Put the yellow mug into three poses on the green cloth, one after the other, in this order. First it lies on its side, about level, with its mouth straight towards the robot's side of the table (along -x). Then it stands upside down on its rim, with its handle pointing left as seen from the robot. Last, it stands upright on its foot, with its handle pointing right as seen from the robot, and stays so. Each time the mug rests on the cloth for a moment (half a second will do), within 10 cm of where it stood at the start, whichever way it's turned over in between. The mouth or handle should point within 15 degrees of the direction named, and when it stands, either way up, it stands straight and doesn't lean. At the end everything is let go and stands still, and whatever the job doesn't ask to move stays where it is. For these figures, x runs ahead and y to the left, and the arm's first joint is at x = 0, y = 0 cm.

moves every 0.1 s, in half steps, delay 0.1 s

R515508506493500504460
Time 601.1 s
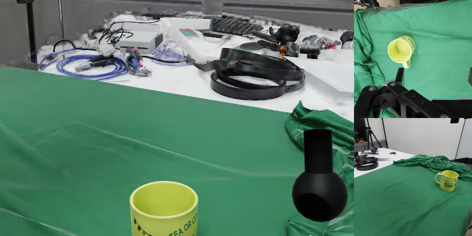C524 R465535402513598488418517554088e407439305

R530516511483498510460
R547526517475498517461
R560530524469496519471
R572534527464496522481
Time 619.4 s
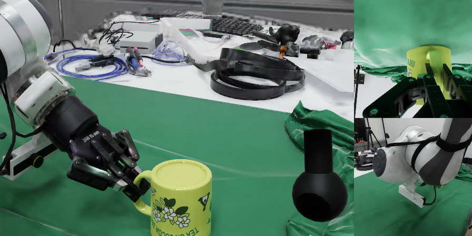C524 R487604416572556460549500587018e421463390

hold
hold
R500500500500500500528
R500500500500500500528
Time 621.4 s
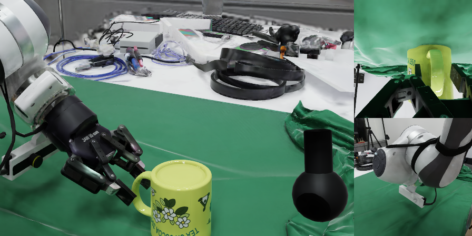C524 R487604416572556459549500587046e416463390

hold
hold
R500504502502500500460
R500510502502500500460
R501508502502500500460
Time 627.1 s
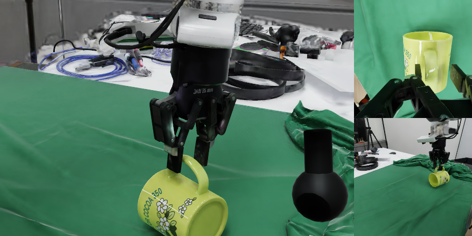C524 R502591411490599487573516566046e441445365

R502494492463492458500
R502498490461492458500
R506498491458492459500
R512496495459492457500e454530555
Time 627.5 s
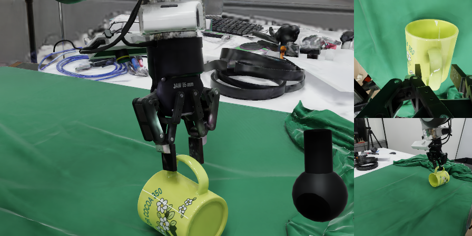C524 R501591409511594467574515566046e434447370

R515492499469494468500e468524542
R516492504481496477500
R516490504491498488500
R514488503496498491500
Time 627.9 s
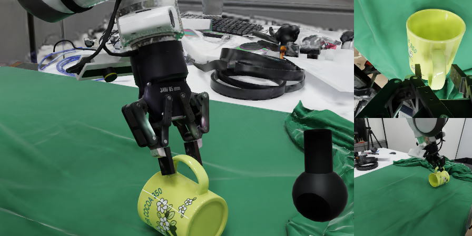C524 R501591409521587456574515565046e431450375

R510486502497496493500
R508486502497496493500
R504486501
R500490502
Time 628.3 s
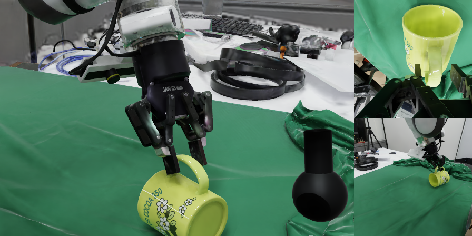C524 R503591409524586455574514566046e430450376

R496492501
R494494501
R494496501
R496498499
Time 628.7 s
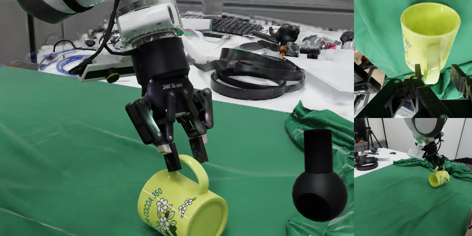C524 R503590410525585455574513566046e430450376

R497498497
hold
R497500497
R497502497
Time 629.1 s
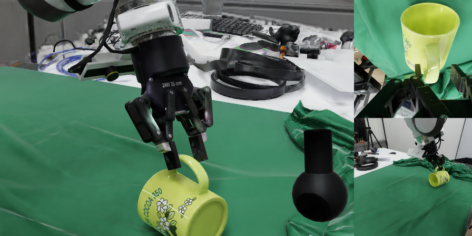C524 R503589410525586455574513566046e430450376

R497502497
R499502498
hold
hold
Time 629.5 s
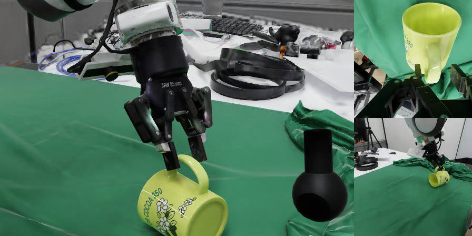C524 R503589409525586455574513566046e430450375

hold
hold
R503502495503500503460
R505504489503498503460
R505504489503498503460
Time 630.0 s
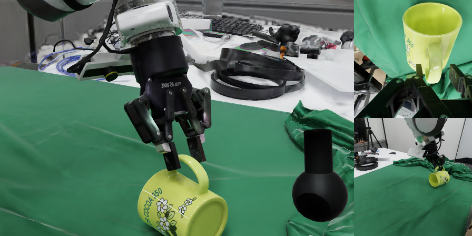C524 R503589409525586455574513566032e430449375

R506502493503498503467
R506502499503498503477
R506502501504498501483
R508488502510496509483
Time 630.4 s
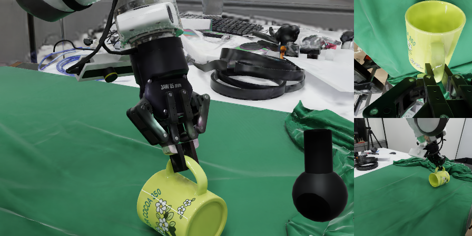C524 R502589408524586455574514565017e430449374

R508474502517494516483
R505464505526494529490
R500456508534494539490
R490462514541494545490
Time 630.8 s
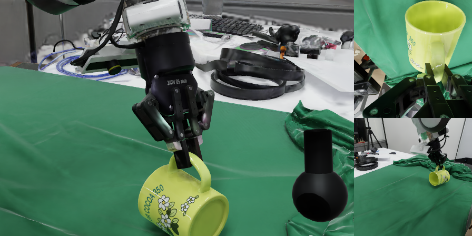C524 R504587407520589460571515568017e432447370

R483472519542492547490
R480484522542492547490
R482494523542492547490
R491504520542492547490
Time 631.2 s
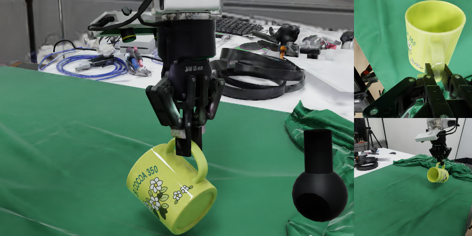C524 R502583408496598480564518574017e438442360

R498512516541492545490
R508520510541492545490
R513524507538492546490
R523530506538492546490
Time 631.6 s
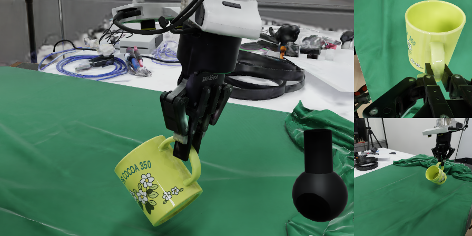C524 R502585407475597499557516581017e444443358

R534534506536492546490
R541540508536490546490
R546544507538490548490
R547550509538492548490
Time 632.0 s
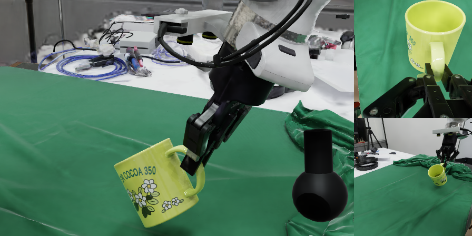C524 R505588403454588514550512586017e454448361

R549554512538492548490
R548560515540492548490
R545562517539492550490
R540564522538494548490
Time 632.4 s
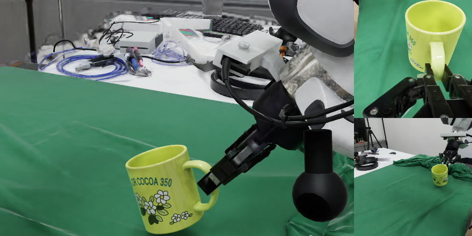C524 R510593400435572525543507590017e469459365

R536564523535494543490
R529556525529496536490
R522548528524496530490
R515536530517498523490
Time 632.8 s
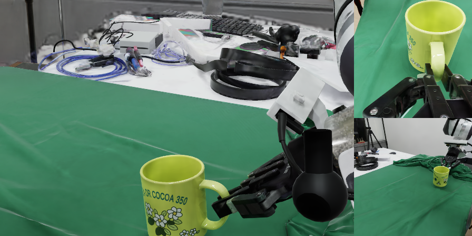C524 R513599399425558531540503592017e482472365

R511526531513500515490
R508516529509502512490
R504510528508504510490
R502506525506504510490
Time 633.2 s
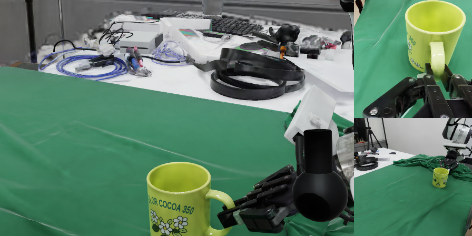C524 R515603400421554531537501593017e486479365

R501506523506506510490
R499506522506506510490
R499506522506506510490
R500508518504504507490
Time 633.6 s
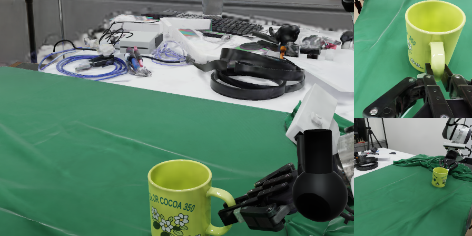C524 R515602401421552532538500593017e487480366

R501508513503502505490
R501506506
hold
hold
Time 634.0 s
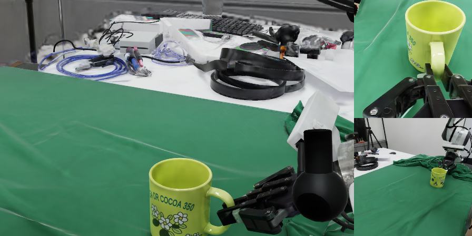C524 R515604403420550534539500592017e488482366

R500494500
R500494500
R499496498
R499496498
R499496498
R499496498
R497496497
R497496497
R497496497498502500528
